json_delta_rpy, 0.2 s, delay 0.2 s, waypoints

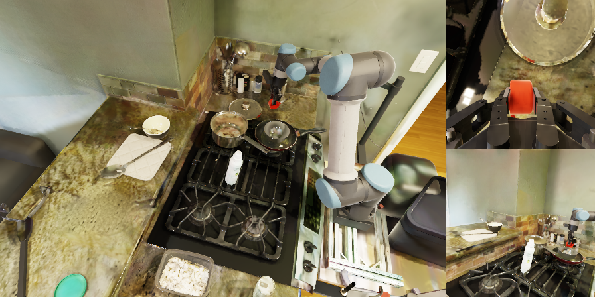R 443 -475 103, 7 9 -99, 42 -91 -5, 28. Camera 393 680 1025, 18 -62 -76, -96 -28 0

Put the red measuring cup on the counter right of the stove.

{"arm": {"position": {"x": -6.7, "y": -9.7, "z": -17.9}, "rotation": {"roll": -0.4, "pitch": 0.6, "yaw": 0.1}, "grip": 0.00}}
